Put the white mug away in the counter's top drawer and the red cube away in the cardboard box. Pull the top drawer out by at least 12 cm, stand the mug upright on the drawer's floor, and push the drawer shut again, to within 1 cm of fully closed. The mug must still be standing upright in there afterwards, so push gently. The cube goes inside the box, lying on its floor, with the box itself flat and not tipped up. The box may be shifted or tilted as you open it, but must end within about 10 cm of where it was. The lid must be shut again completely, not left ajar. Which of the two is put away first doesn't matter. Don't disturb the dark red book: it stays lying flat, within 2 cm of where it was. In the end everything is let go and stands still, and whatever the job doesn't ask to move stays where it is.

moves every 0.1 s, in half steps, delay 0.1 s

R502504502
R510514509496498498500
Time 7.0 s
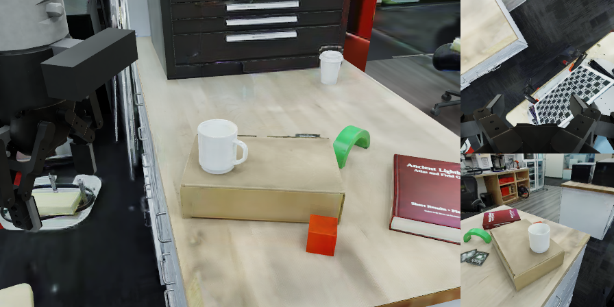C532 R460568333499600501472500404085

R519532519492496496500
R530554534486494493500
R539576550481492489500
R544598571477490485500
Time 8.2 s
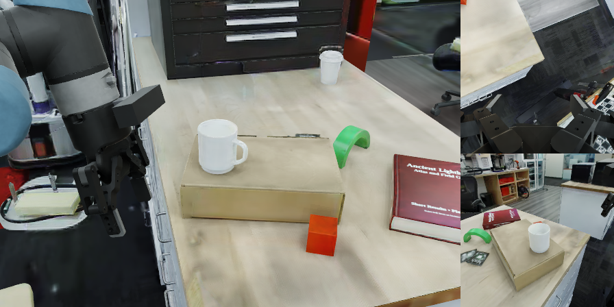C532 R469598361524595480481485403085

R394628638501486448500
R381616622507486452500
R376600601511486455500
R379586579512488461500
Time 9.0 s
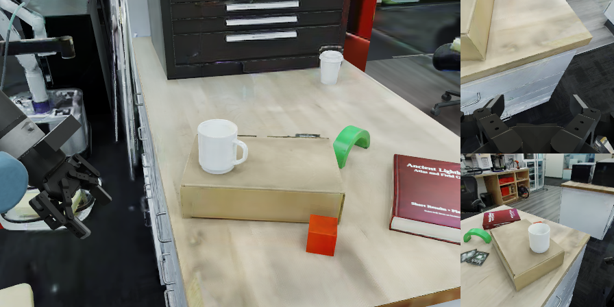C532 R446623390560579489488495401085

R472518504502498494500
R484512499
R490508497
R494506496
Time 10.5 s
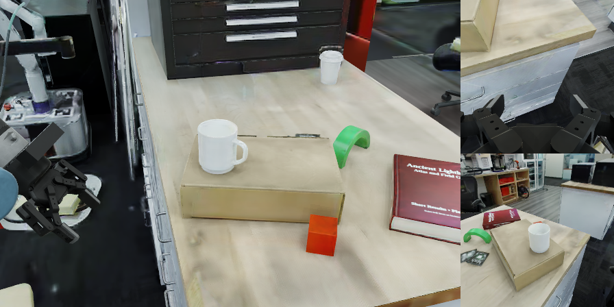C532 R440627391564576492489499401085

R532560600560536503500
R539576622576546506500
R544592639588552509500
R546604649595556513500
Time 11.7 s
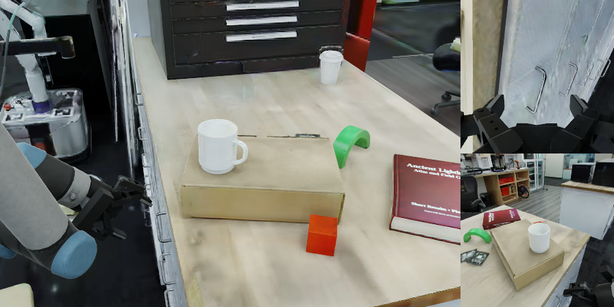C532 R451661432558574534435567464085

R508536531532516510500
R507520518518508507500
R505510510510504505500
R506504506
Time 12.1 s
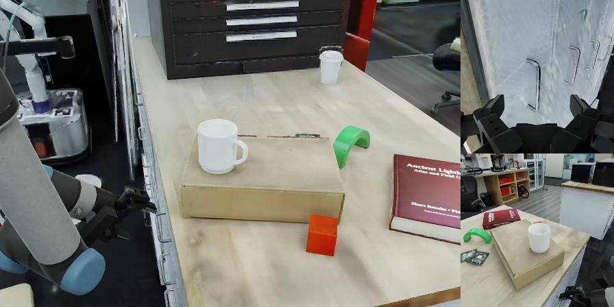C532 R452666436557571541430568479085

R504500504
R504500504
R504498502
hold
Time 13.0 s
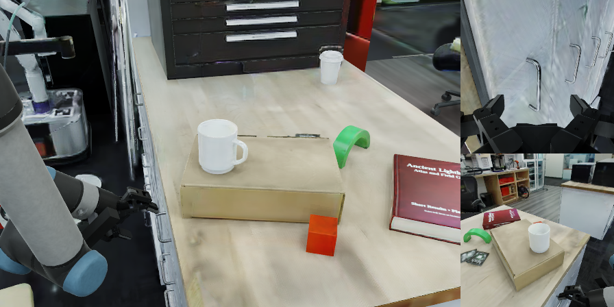C532 R452667437557571542429568481085

R509518513500500500460
R511520513500500500460
R515526517
R519530519500500500460
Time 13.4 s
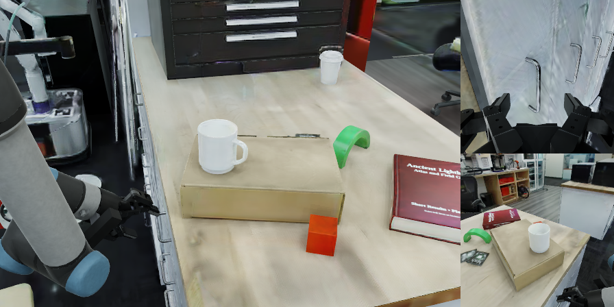C532 R453668438557571542429568482070

R517526517498500500466
R519528517498500500478
R519530519498500500478
R515528517500500500491
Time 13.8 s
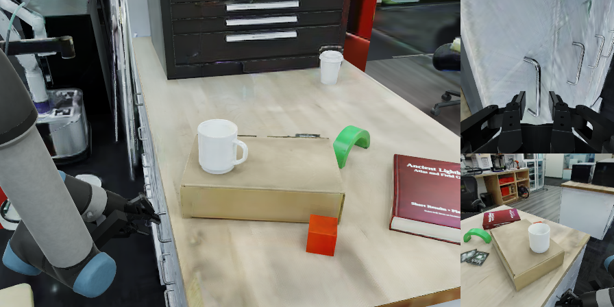C532 R455671440557571542429568482027

R513526513
R511522511
R510516507
R508512506
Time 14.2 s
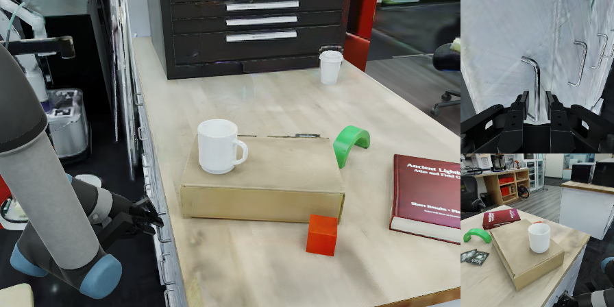C532 R457674442557571542429568482023

R504508502500500500477
R498506502498500500477
R494504500498500500477
R490502497498500500478
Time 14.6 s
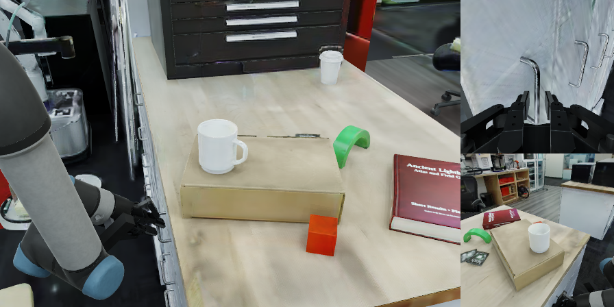C532 R458675443557571542429568482015

R478502495498500502491
R466504492498500504492
R457504490498500508492
R449504487497498510492
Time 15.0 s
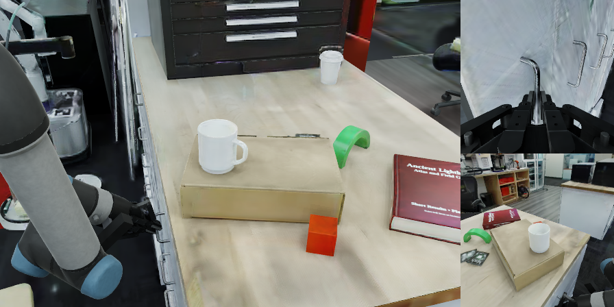C532 R457675442557571541429568482008

R445504485497498510492
R443504485497498512492
R443504485495498512492
R443504485495500512492
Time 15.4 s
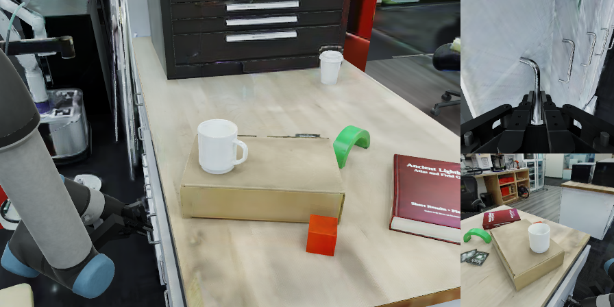C532 R451675441554573541427565481008

R443504485495500512492
R443504485495500512492
R443504485495498512492
R443504485495498512492
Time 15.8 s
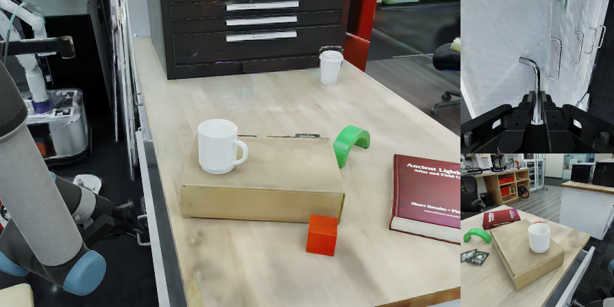C532 R446675439551576540424562481008

R443504485495498512492
R443504485497498510492
R443504485497500510492
R441504485497500510492
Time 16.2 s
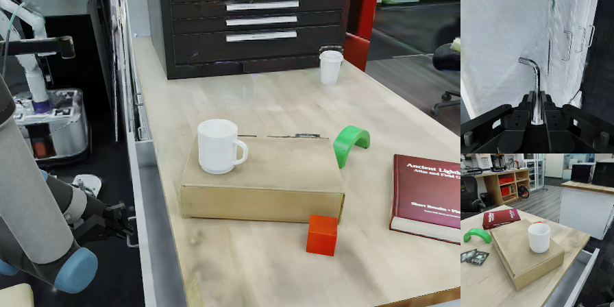C532 R440675438548578539421559480008

R441504485495500512492
R441504485495498512492
R441504485495498512492
R441504485495498512492
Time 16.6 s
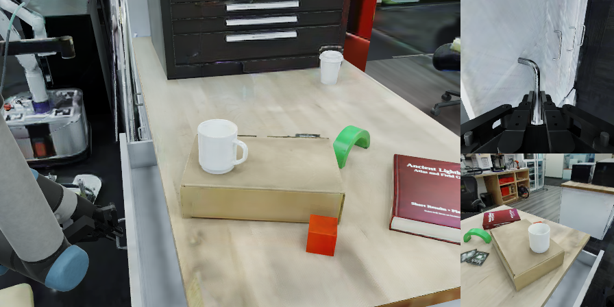C532 R434675436545580539419555480008

R443504485495498512492
R441504485497498512492
R441504483497498512492
R441504483497498512492
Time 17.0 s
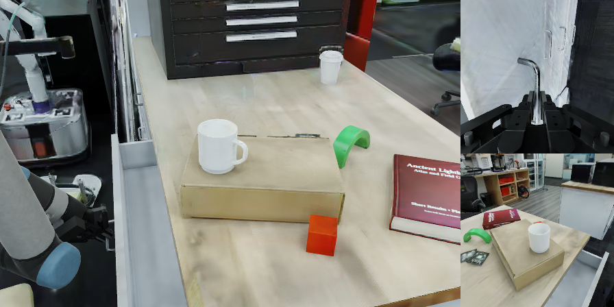C532 R428675435542583538417552479008

R441504483495498512492
R441504483495500512492
R447504485495500510492
R453504487496500508492
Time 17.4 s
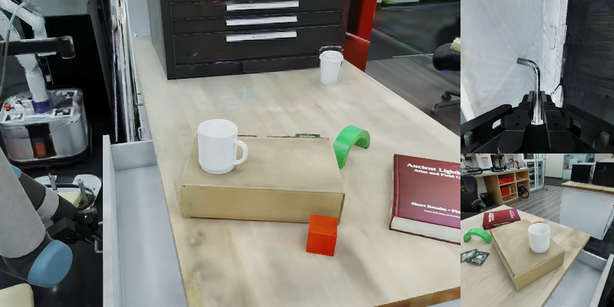C532 R422675433538585537415548478008

R461504488498498506492
R468504490498498504514
R474504493498498502511
R478504493498498502511
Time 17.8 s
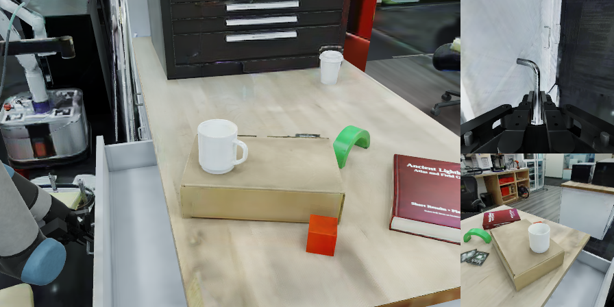C532 R418675432537586536414546478008

R482504493498498502511
R482492491498500502518
R483480489498500504517
R481468487496500504517
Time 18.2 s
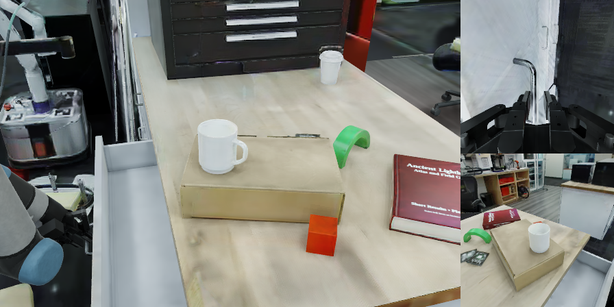C532 R417675432536586536414546477019

R481462485496500506516
R481458483494500506500
R481456483494500506500
R483458485494500504500
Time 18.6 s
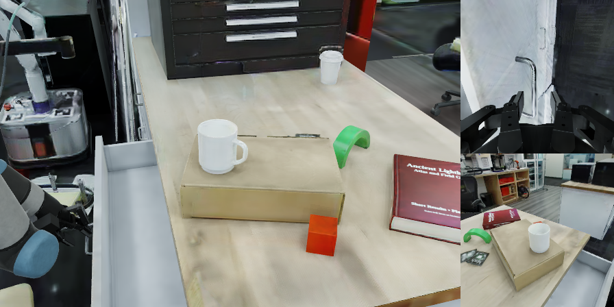C532 R415671431535587535413544477036

R485456487492502508500
R489456489487502511500
R490454491485504513500
R492452494483504515500
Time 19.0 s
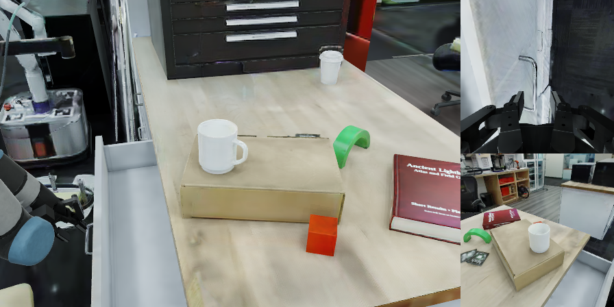C532 R414666429532589531412540476036

R496450496481504517500
R496448498481504517500
R498448498481504517500
R498446498481504517500
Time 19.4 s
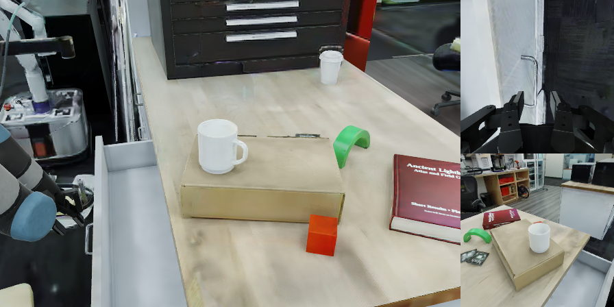C532 R413661429527593524409532475036

R498446498481504517500
R498446498481504517500
R498446498481504517500
R498446498481504517500
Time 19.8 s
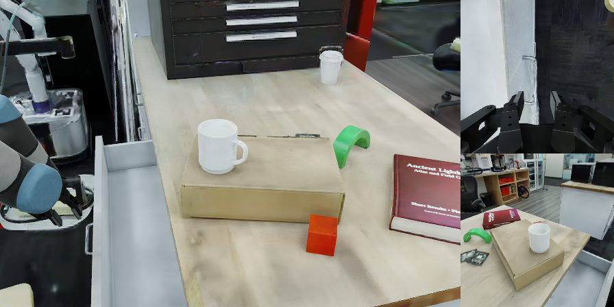C532 R413655428520597516406524474036

R498446498481504517500
R498446498481504517500
R498446498481504517500
R498458498485504513500
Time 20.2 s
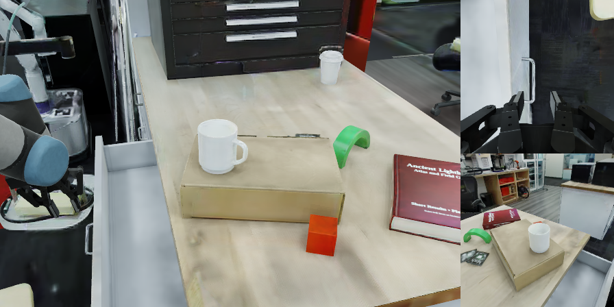C532 R413649428513599507405515474036

R498470498491502510500
R498482498496502506500
R500488500
R500492500
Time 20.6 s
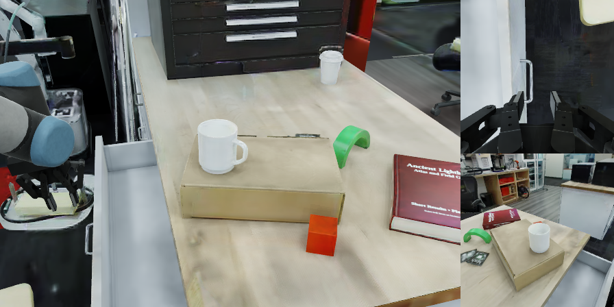C532 R412645428509600503404509474036

R500494500
R500496500
hold
hold
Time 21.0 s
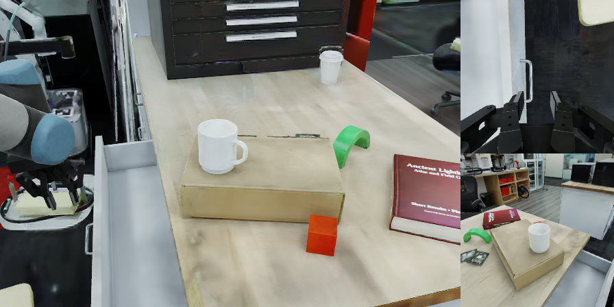C532 R412644428508600502404508475036

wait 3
R510496507
R539476520498498500500
R582448541498496502500
R633414558496492504500
R684380568496490506500
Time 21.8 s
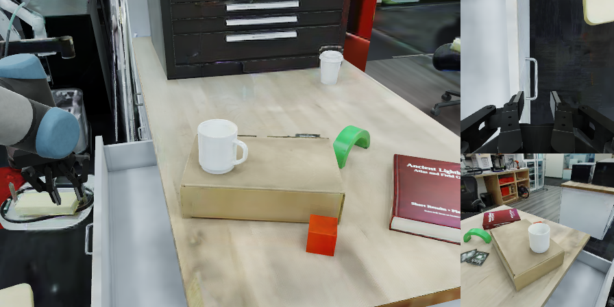C532 R417641430508600502404509474036

R729346565494488508500
R688372547496490506500
R707352532496488508500
R718336510496488508500
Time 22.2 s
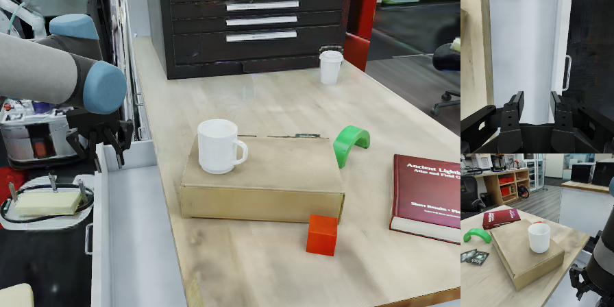C532 R437627438506600501405506470036

R674370502498490506500
R687354484498490508500
R684348468498490508500
R681344454500490508500
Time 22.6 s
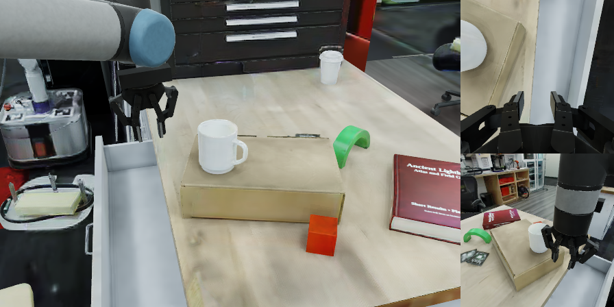C532 R460609440504600500406504466036

R663354449500490506500
R625386453500492506500
R582426467500494504500
R547460479
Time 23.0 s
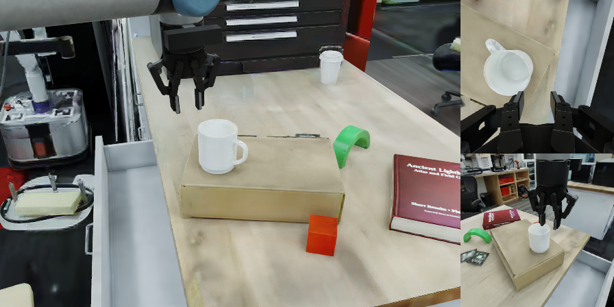C532 R481591435501600500407501463036

R525482489
R510496495
R506502498
R502504500
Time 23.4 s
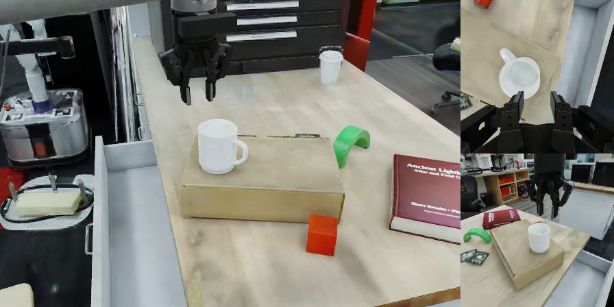C532 R487585432500600501408500461036

R502506500
R500504500
hold
hold
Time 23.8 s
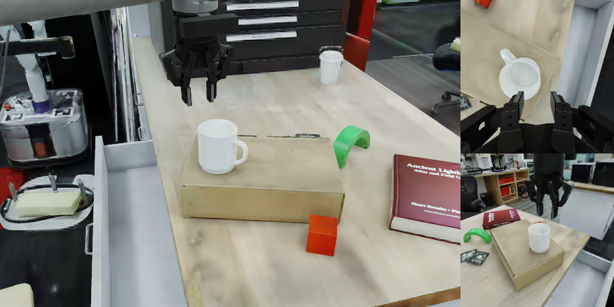C532 R487585432500600500408500461036

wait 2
R500512498
R500524496
R500536494
R500542494
R498546492
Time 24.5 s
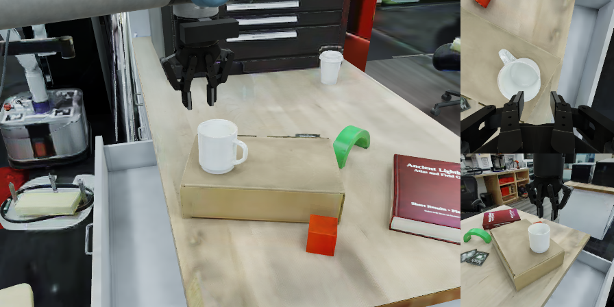C532 R487588432500600500408500461036

R498546492
R499548490
R498538492
R500538492
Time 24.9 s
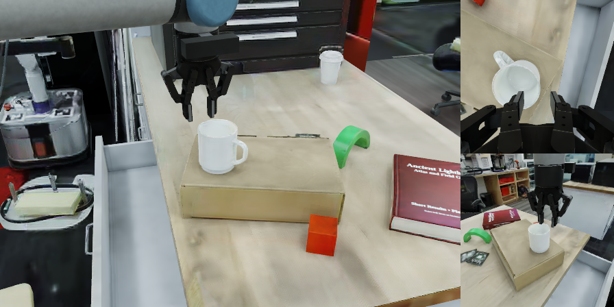C532 R487594431499600500408499461036

R500538494
R500540496
R498544496
R498544496
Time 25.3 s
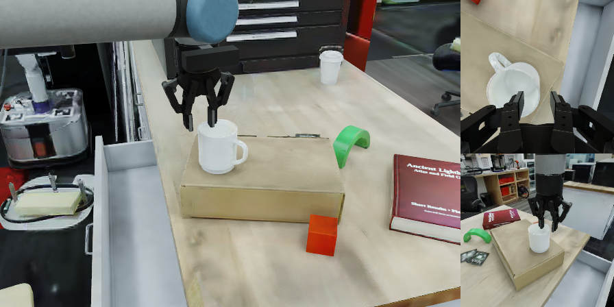C532 R487598430500600500408500461036

R498544498
R500542498
R500540498
R500536498
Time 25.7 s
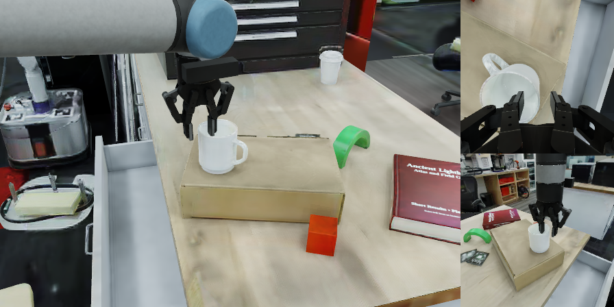C532 R487603430500600500408500461036

R500532498
R500526498
R500520498
R498516498
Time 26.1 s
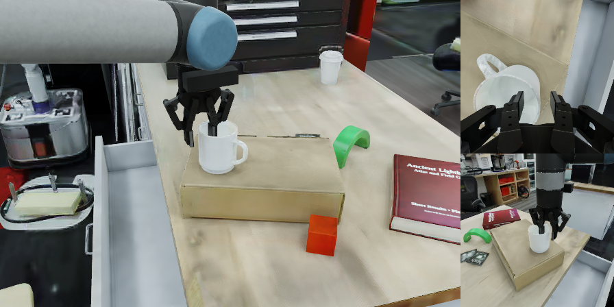C532 R487607430500600500408500461036

R498512498500500500464
R498508498500500500464
R500506498500500500464
R500504498
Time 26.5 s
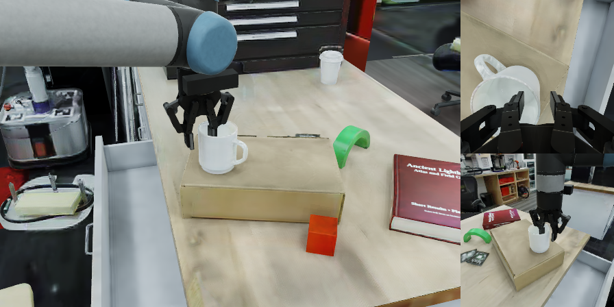C532 R487608430500600500408500461028

R500504498500500500479
R500504500500500500492
R500502500500500500494
R500502500500500500494
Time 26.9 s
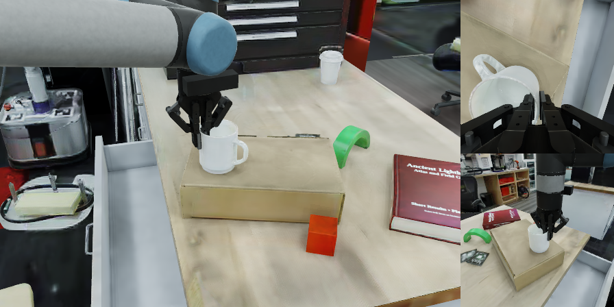C532 R487608430500600500408500461006

R500502500500500500494
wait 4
R500490498
R500478498
R498466498
R500456500
R500456500
R500464502
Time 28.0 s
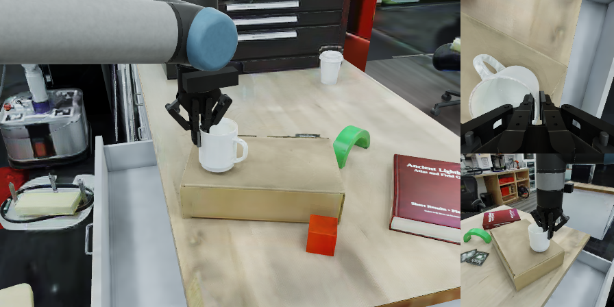C532 R487607430499600500408499461006

R500472502
R500480502
R500484502
R500486502
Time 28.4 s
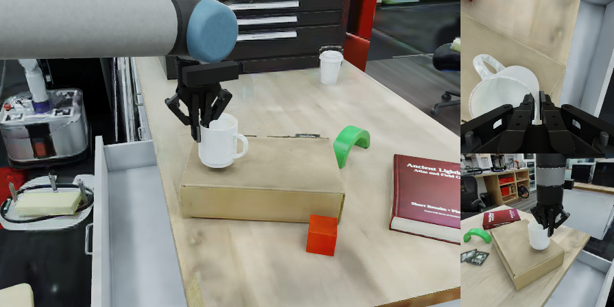C532 R487604430499600500408499461006

R500486502
R500490500
R500494500
hold
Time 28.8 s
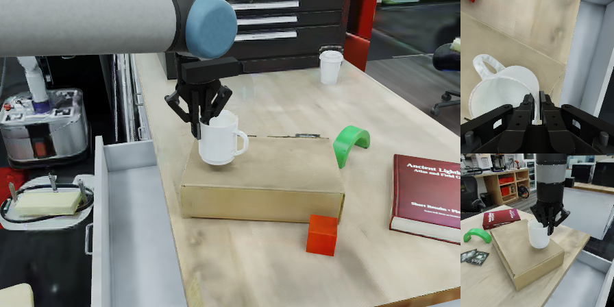C532 R487603430500600500408500461006

hold
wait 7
R486504501
R450506503502504498494
R398512504506510494494
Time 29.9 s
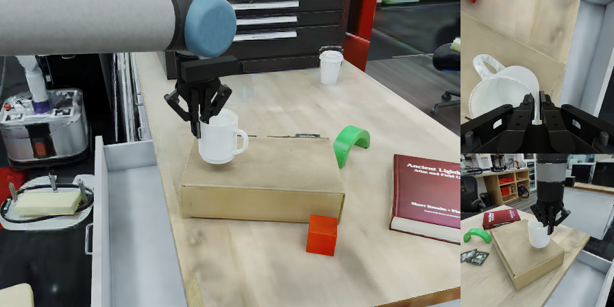C532 R487602430500600500408500461006

R340516499511514491494
R290524490515518489494
R261532475517520487494
R256538462519520489494
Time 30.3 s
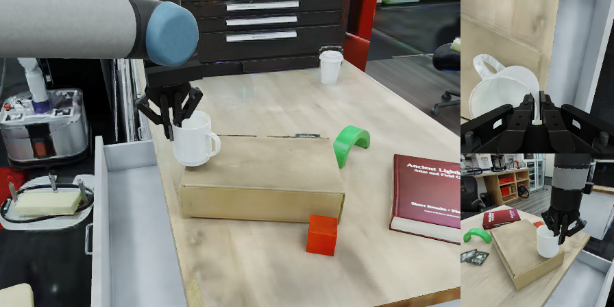C532 R470604430503600504406504466006

R276540453519520491494
R324534456514516493494
R382524465510510497494
R429514478506506498494
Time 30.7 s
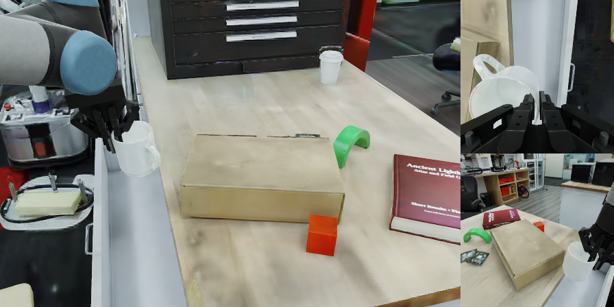C532 R444609426508599511404510474006

R463506486
R482502493
R492500496
R496500498
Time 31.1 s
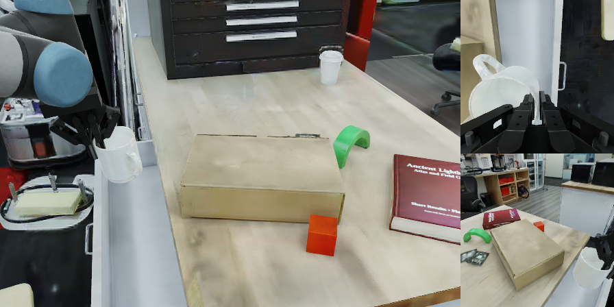C532 R437610424509599512404511476006

hold
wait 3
R506522508
R517578523494500504494
R530656540490500507494
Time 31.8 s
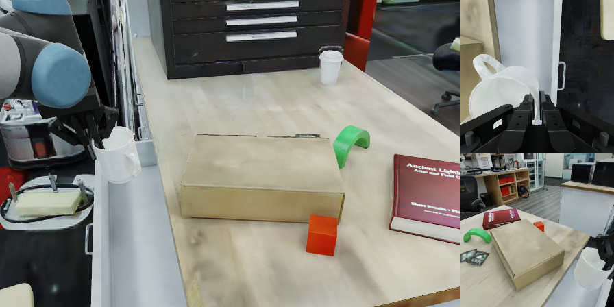C532 R437611424509599513404511476006

R537736550483498511494
R530708542485498511494
R524742533481498513494
R515744521481500513494
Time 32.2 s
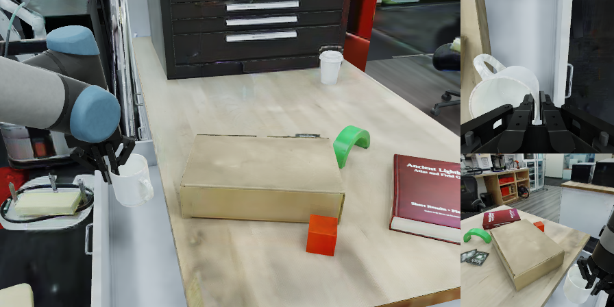C532 R441632429505600508403507475006

R509716513483500511494
R506660506490500507494
R504602502494500504494
R502556500
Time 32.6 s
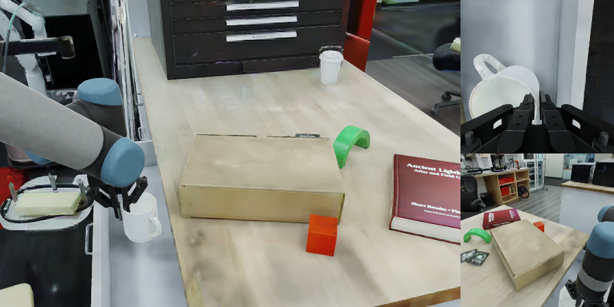C532 R442657431500600501403501475006

R502530500
R502516498
R502510498
R500506498
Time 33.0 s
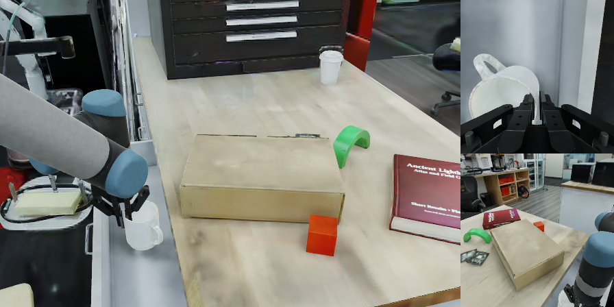C532 R442661431500600501403500475006

hold
hold
hold
hold
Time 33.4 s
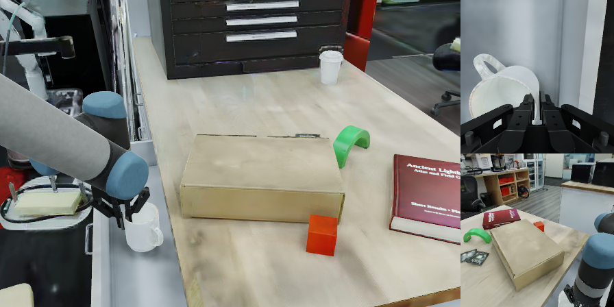C532 R442662431500600500403500475006

hold
R504510502
R506522502
R508532502
R512540505
R510534503
R510528503
